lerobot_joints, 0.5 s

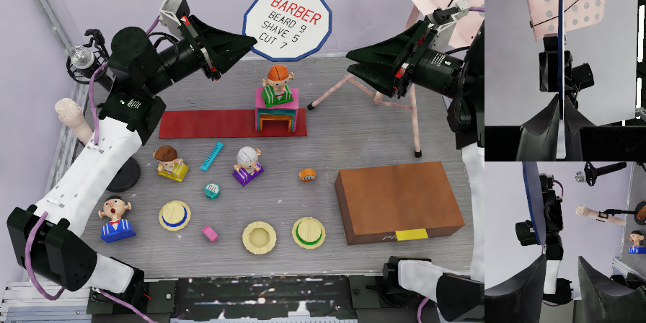R joints -4 68 87 -28 -55 73, 286 -166 477, 62 78 -9, 7 -17 -98, 31. L joints -24 82 82 14 38 -93, 328 13 488, 45 -87 17, -16 11 98, 3. Camera -167 13 957, 49 3 -87, -2 -100 -4
{"right_j1.pos": -3.7, "right_j2.pos": 68.5, "right_j3.pos": 87.5, "right_j4.pos": -27.9, "right_j5.pos": -54.7, "right_j6.pos": 73.4, "right_grip.pos": 36, "left_j1.pos": -24.1, "left_j2.pos": 82.0, "left_j3.pos": 81.7, "left_j4.pos": 14.5, "left_j5.pos": 37.8, "left_j6.pos": -92.9, "left_grip.pos": 3}

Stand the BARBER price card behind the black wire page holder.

{"right_j1.pos": 0.1, "right_j2.pos": 70.7, "right_j3.pos": 90.1, "right_j4.pos": -23.4, "right_j5.pos": -52.7, "right_j6.pos": 78.2, "right_grip.pos": 37, "left_j1.pos": -24.0, "left_j2.pos": 83.0, "left_j3.pos": 81.8, "left_j4.pos": 13.4, "left_j5.pos": 37.4, "left_j6.pos": -95.3, "left_grip.pos": 0}
